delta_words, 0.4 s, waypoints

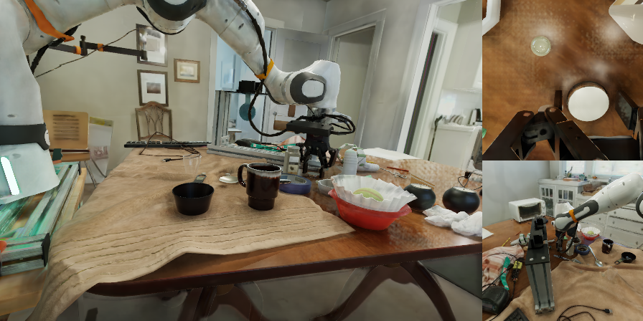R 258 200 764, 4 100 4, -72 0 69, 55. Camera 210, 2 22 97, 100 -8 0

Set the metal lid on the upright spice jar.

R right 1 tipaway 0
